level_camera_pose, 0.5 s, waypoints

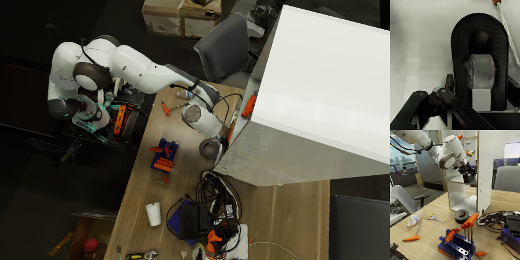R 210 919 207, 65 74 -19, -27 -1 -96, 57. Camera 1271, 0 95 30, 100 0 0
R552730302565574481473499404057

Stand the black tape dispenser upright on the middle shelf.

R552730301565573481473499404074
